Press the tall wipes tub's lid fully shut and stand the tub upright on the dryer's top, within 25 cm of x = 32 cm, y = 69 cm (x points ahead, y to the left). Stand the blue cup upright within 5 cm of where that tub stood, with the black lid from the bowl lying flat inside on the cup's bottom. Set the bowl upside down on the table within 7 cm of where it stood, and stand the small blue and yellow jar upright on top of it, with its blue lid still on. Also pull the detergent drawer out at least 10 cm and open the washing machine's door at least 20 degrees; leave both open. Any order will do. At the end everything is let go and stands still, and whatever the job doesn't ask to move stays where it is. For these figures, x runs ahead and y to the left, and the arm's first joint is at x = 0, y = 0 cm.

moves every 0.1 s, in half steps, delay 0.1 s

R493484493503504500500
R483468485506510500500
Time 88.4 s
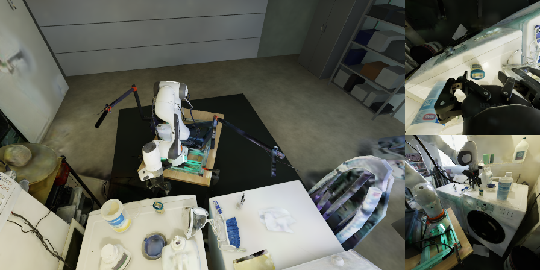C544 R438763399504598479596490474088e451658523

R464432468514522500488
R443398452520532501488
R423372433525538504481
R410362420528542504490
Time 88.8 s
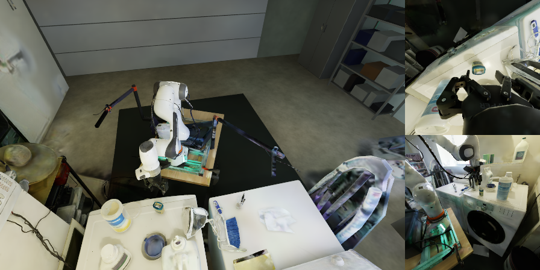C544 R434752396503599485592491462075e450658519

R398378404527546502483
R387396389527546502491
R375434376523544501486
R365462366518540499494
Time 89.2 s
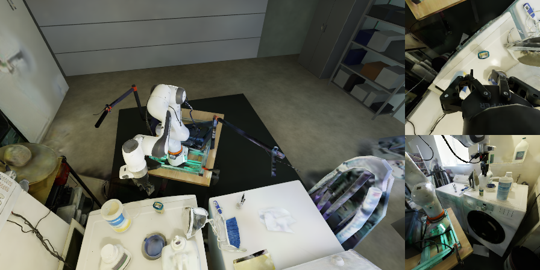C544 R420734384500600494582496443056e447658504

R361488364513538499490
R361502364511534500495
R376504380508530500492
R394502394507526502500
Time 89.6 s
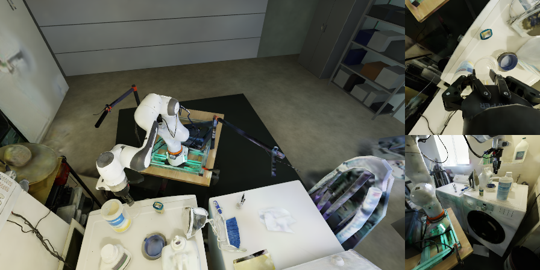C544 R402734366501600498571498430046e439663483

R420496418504520502495
R440492439504514502500
R463488464504510502500
R477486481504506502500
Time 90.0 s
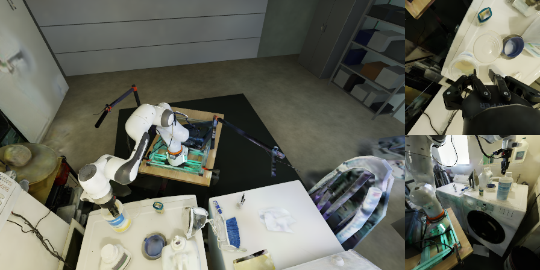C544 R392735356501600499566499425042e434669471

R485486490504506502500
R487486495
R489488500
R489492500
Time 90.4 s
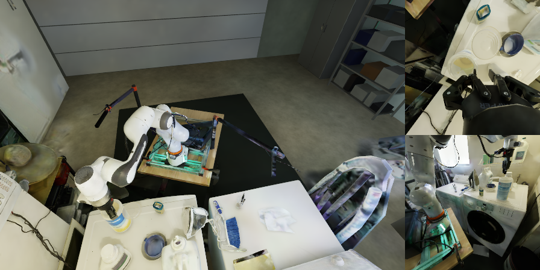C544 R392734355501600499565499424042e432671468

R489494500
R492498500
R496500498
hold
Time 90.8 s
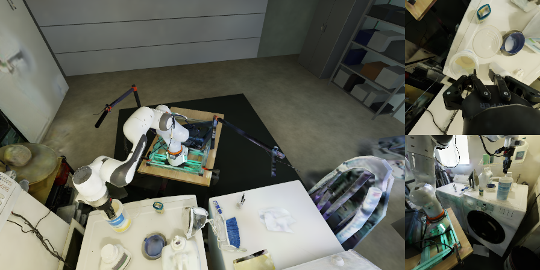C544 R390733355500600501564500423042e432671467

hold
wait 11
R497512511
R492524521499498501500
R492542524
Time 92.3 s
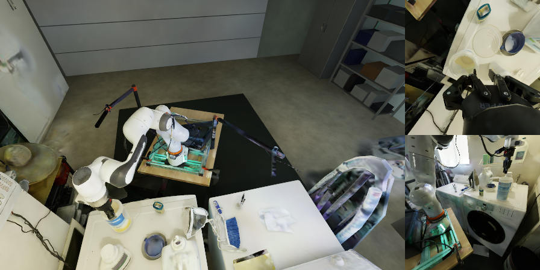C544 R390734355500600501564501423042e432671467

R492556521
R495562518
R497566514
R497558511
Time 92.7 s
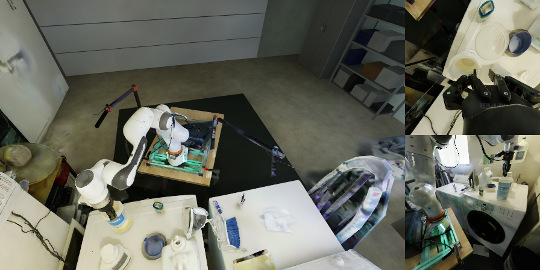C544 R390742357500600502564501423042e432671468

R498550510
R498530510
R497516508
R498506507
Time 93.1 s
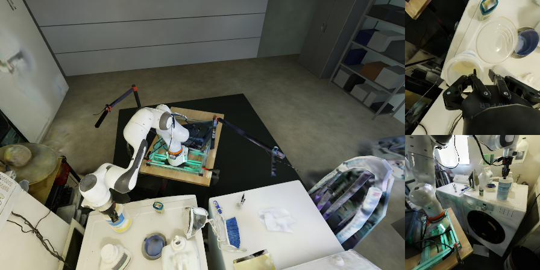C544 R390748357500600502564502423042e432671468

R497502506
R497502506
R497502506
R498502507497496500460
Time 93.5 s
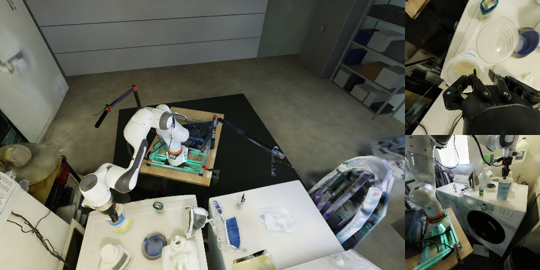C544 R390748357500600501564501423042e432670469

R497502506499496499460
R497500506499498499460
R497500500499500499471
R499500499499500499481
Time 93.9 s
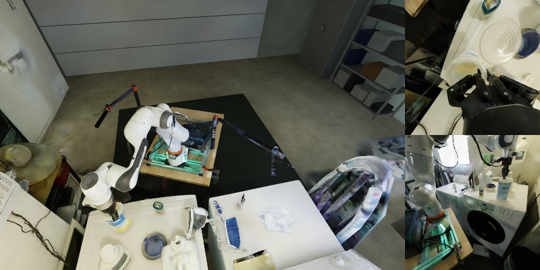C544 R389748359499600500565501424018e433670470

R503502497499500499482
R503502497499500499482
R503502497500500497482
R502502496
R502502496
R502502496
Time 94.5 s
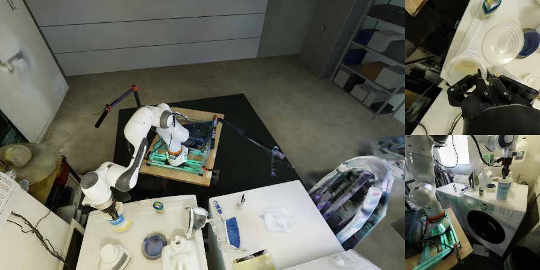C544 R389748359500600500565500424018e433669470

R503502497
R504500496
R504500496
R502500496
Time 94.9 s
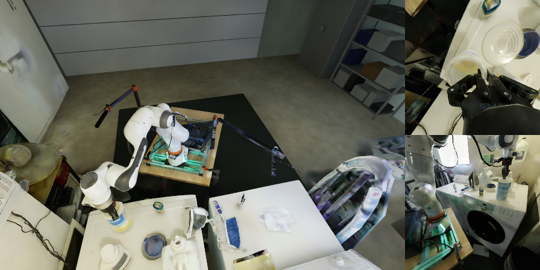C544 R389748359500600500565500424018e433669470

hold
hold
hold
hold
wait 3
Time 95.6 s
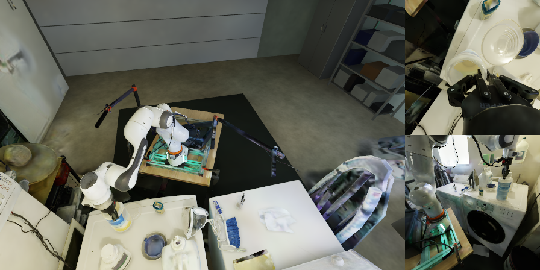C544 R389748358501600500565500424018e432670470

hold
hold
hold
hold
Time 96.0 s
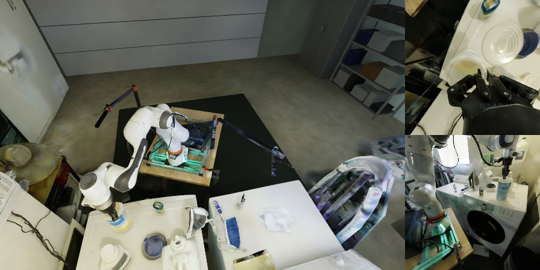C544 R389748358501600500565500424018e432670470

hold
R501480501
R501462501
R499422501
R497388500
R497366503
R498356504
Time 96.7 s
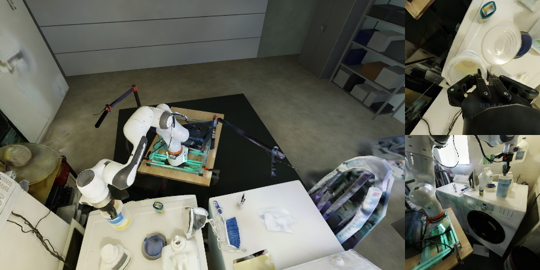C544 R390737358501600501565500424018e433670470

R519378526497492503490
R538404546498482504490
R573440580500468503490
R601466611500458503490
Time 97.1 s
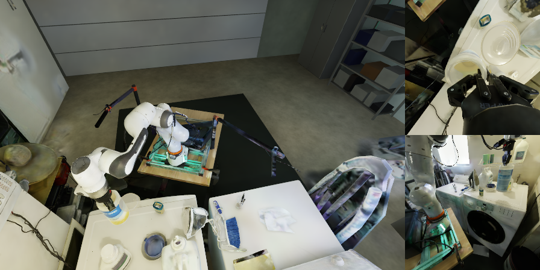C544 R395721361501600500571499429018e435667474

R620484637500452503490
R628494654500448503490
R633500658496446504490
R633504655493446504490
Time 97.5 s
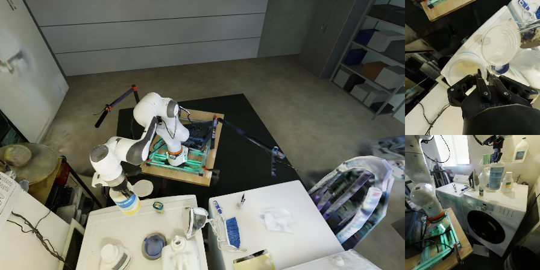C544 R411718374502600503585500447018e441662487

R639510644493444504490
R642514633491442505490
R648516613491440505490
R650518598490440504490
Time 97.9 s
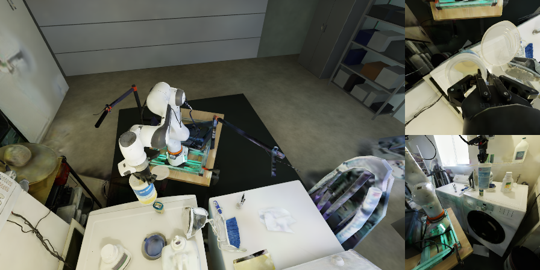C544 R434718392502600504597499474018e449658507

R652518580490438504490
R651518567490438504490
R651518550491438503490
R653518537491438503490
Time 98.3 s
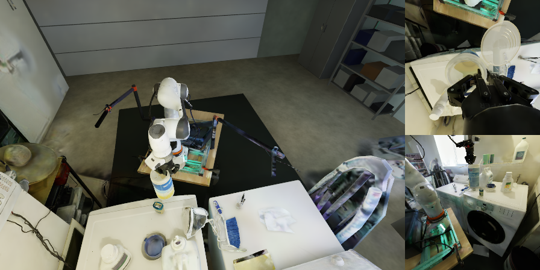C544 R463719404502600503599498511018e452658519

R654518520491438503490
R655518510491438503490
R656518499493440501490
R659516488493440501490
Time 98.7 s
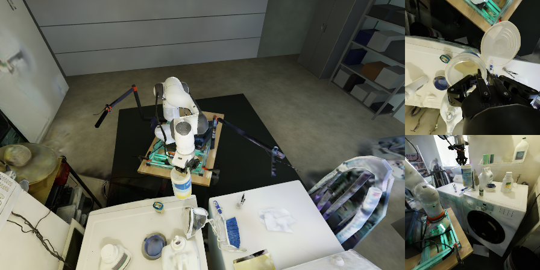C544 R489721408501600502591498542018e453658520

R662514474496440501490
R664514464496440501490
R664514453496440501490
R662516441496442501490
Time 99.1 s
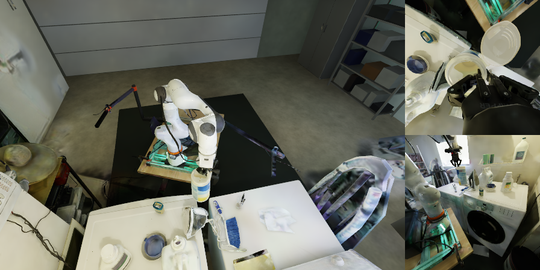C544 R515724408501600503573497568018e455658510

R659516430494442503490
R662518421494444503490
R664520412493444501490
R665522407493446501490
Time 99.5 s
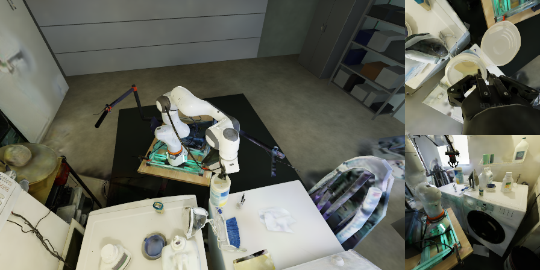C544 R539727402501600502550498586018e462662491

R664522403494448500490
R661522403496448501490
R654534407499452501490
R646546410497456500490
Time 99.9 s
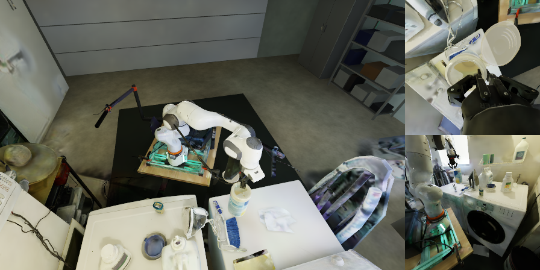C544 R563733392499600501525499597018e473674471

R623570420499466499490
R601582427496474496490
R561592442494484497490
R531602457493490498490
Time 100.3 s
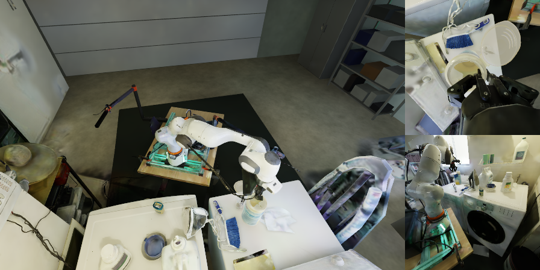C544 R579748385499600504509496599018e486691458

R517596468490494498490
R506590475489496500490
R498568483487496501490
R493548487487496501490
